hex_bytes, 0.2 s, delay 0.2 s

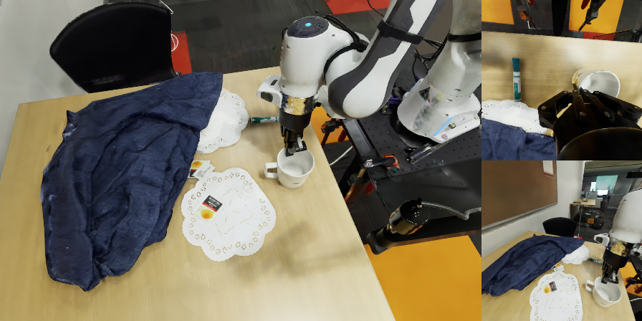R 130 662 442, 3 99 -10, 24 -11 -96, 6. Camera 731, 0 85 53, 100 0 0

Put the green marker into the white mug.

7FF7FD7D68008008008B7
